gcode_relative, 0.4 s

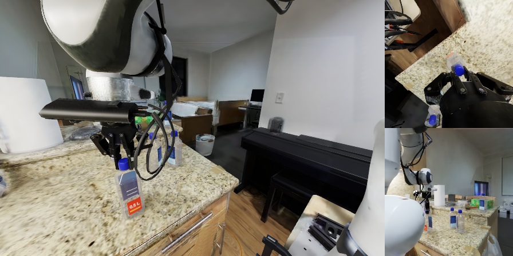R 440 339 168, 0 0 -100, 57 82 0, 31. Camera 98 362 363, 77 -56 -29, -58 -81 2

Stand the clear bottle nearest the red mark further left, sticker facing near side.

G91 G1 X-0.3 Y-1.4 Z17.7 A0.0 B0.0 C0.0 S59.8
